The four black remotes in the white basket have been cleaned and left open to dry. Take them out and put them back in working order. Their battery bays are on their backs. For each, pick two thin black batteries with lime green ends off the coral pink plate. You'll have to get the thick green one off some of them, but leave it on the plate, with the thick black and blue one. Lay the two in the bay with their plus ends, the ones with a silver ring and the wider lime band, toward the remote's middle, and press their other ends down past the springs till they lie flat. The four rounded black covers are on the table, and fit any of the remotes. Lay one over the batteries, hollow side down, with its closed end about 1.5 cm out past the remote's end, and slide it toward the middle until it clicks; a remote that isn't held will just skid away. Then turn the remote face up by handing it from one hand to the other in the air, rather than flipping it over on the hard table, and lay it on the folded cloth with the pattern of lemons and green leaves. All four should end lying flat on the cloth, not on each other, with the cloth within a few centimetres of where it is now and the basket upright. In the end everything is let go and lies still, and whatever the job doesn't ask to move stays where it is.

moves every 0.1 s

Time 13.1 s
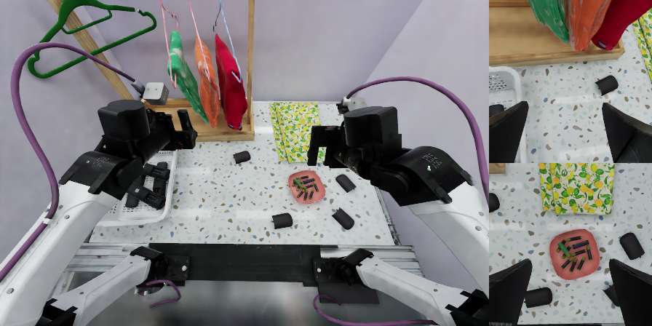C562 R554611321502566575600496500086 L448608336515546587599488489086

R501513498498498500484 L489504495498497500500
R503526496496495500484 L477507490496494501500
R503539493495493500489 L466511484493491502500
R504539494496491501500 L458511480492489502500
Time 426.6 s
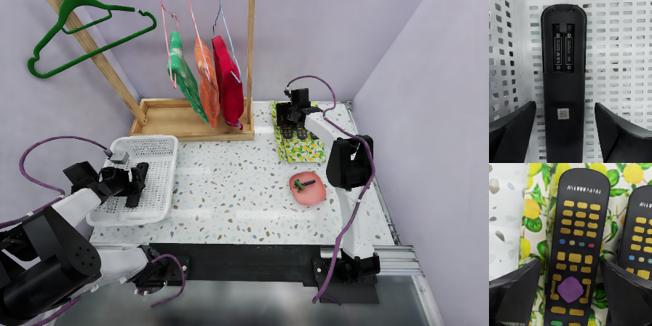C562 R546672404489568572599498517065 L386670318497575566600502502068

L498509507
L498507507
R500498501 L498507507
L498506507
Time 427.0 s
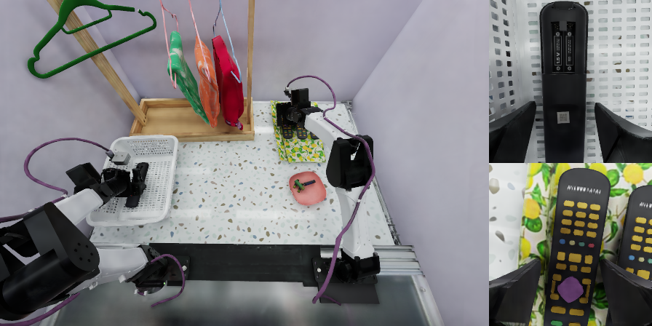C562 R546672404489568572599498517065 L386672318497575566600502502068

L498505507
L499504506
L499502506
L499501506
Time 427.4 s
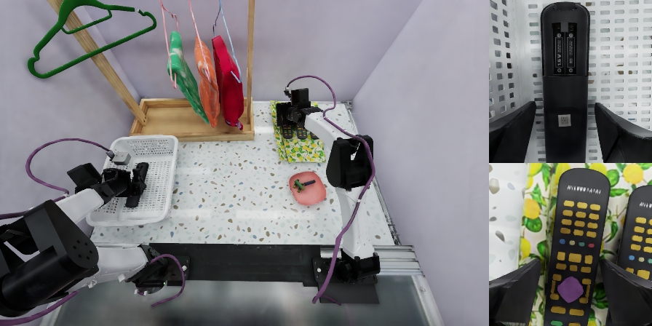C562 R546672404489568572599498517065 L385673319497575566600503502068

L499502505
L500502505
L500502504
L499500503
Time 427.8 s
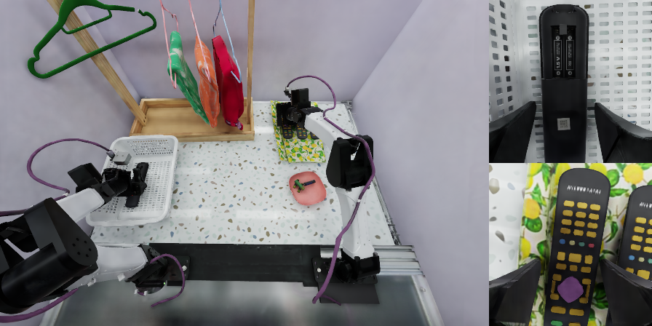C562 R546672404489568572599498517065 L385673320498574567600502501068

L499500502
hold
hold
hold
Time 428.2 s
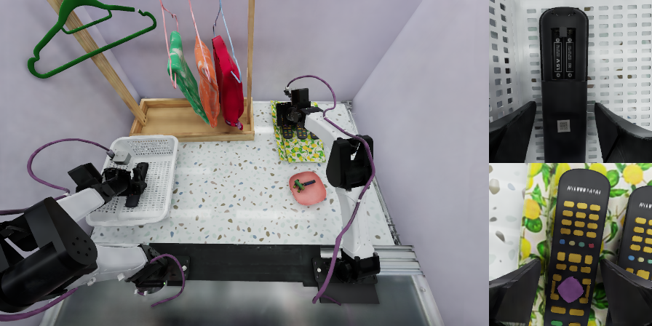C562 R546671404489568572599498517065 L385673320498574568600502501068

hold
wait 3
L500500500499500500460
L500500500499500500460
L500500500499500500460
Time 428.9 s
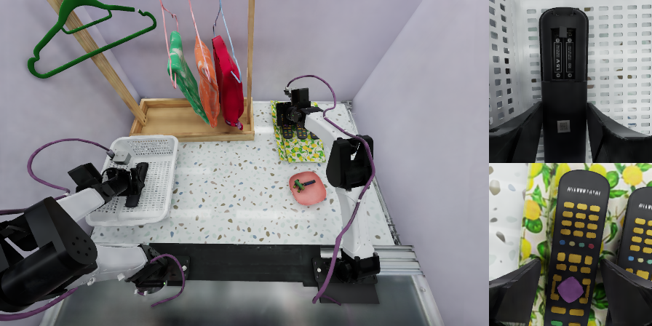C562 R546671404489568573599498517065 L385673320498573568600502501049

L500500500499500500460
L500500500499500500460
L500500500499500500460
R500486499 L500487500
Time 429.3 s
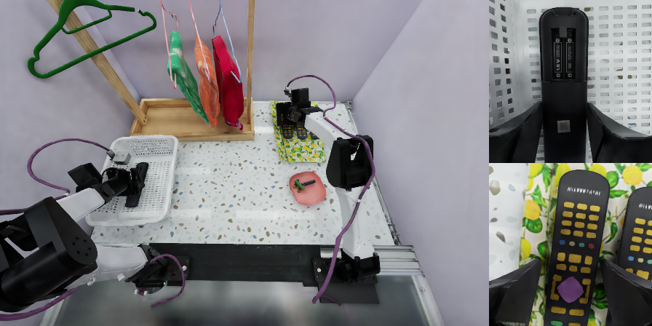C562 R546671404489568572599498517065 L385673320498574568600502501049

R500473499 L499473500
R501466489499498499500 L501459499500502500490
R501464479498496498500 L503446500501505501490
R503468468496495497500 L505439502502508502490
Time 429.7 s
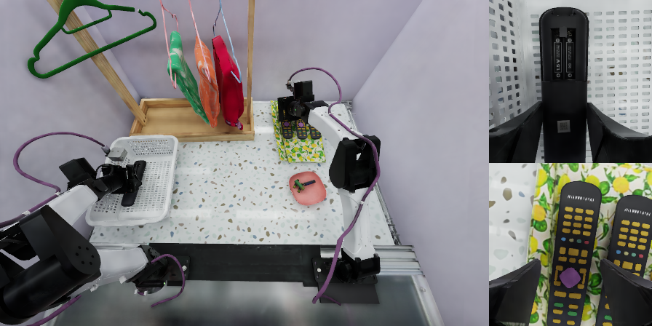C562 R546660402489567573598498517065 L385665320499575566600501500049

R504485457492493496500 L513442501502510501490
R505505449489491495500 L523449499501512499490
R504520443487490494500 L531454497500513498490
R502524455488491495500 L527464498501511498490
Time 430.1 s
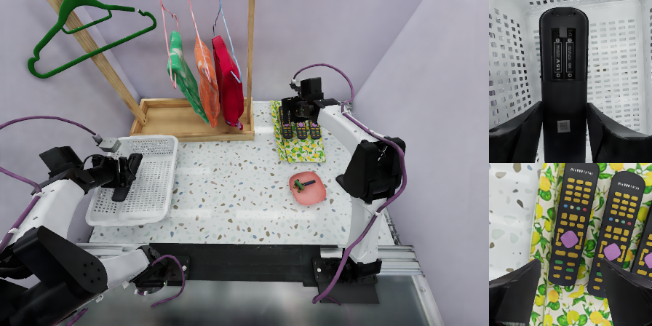C562 R548654390487572569597495523065 L388652320504575566600502493049

R501520457490491495460 L532466499502511499490
R499515456491490496460 L537469499502511499490
R500516446489489495470 L544466500502512499490
R498512457492490496500 L534468502504509500490
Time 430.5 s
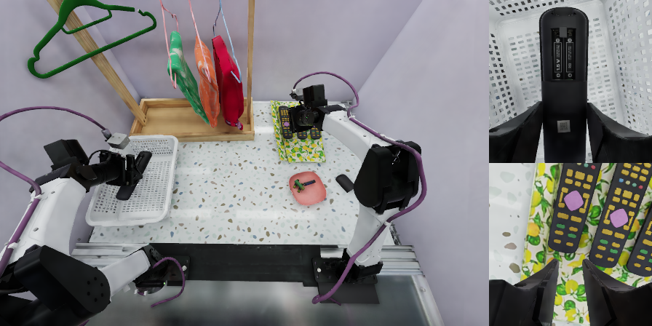C562 R550656378486577562596494529025 L399646320512576564598500482049

R496511458492489497500 L533472501504507500490
R496516453491489496500 L536478499503507500490
R498521444488488495500 L543480499502508500490
R497520453489490496500 L534482499503506500490
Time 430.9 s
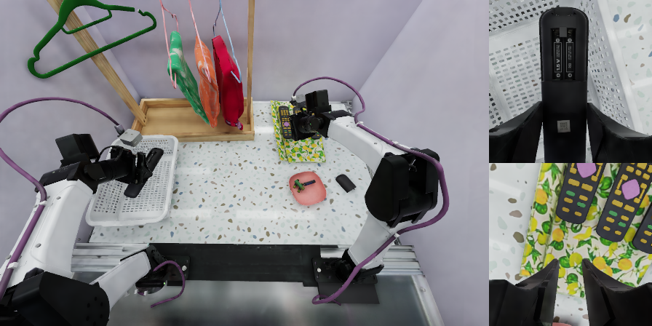C562 R550655367484580558593493536025 L411642320519575563596500471049

R497517454490490496500 L532487498502504500490
R498518451489489496500 L533491497502503500490
R500522442487488495500 L540494497501505500490
R498520452489490496500 L533496496501504500490
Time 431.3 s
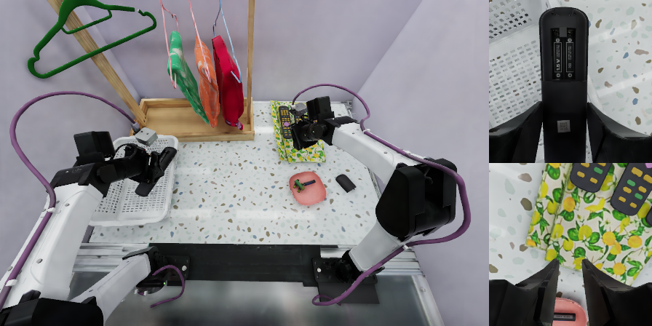C562 R550655356483584552590492542025 L422640320524575562593501463049

R499519452489490496500 L530499496501503500490
R499521449488490496500 L531501497501503500490
R501524440486489495500 L538503498501504500490
R500521449488490496500 L531499500503503500490
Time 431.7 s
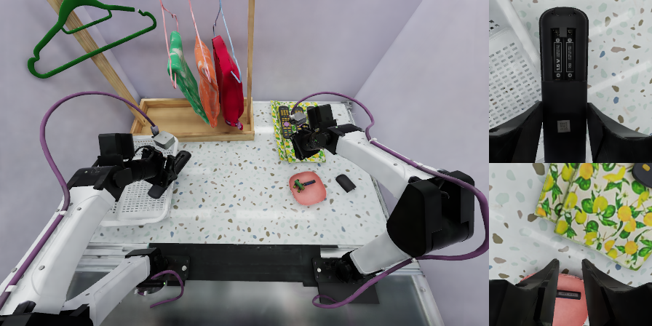C562 R551656344483587546587492549025 L434642318529577557590499456049

R500521450488490496500 L529498502504502500490
R501523450488490496500 L530499503505502500490
R502526442486489495500 L538500504505504500490
R501527446487489495500 L544502504505506499490
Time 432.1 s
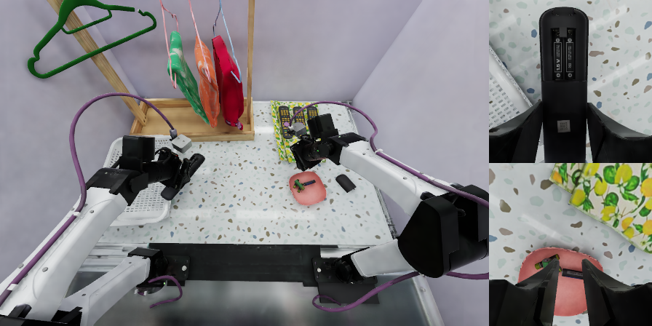C562 R551657333482590540583492555025 L445644316533577554586499449049

R501526454488490496500 L542503506505505499490
R501527461489492496500 L541506507504505499490
R502525469490494497500 L527505507503502499490
R501522475491495497500 L528506507504502499490
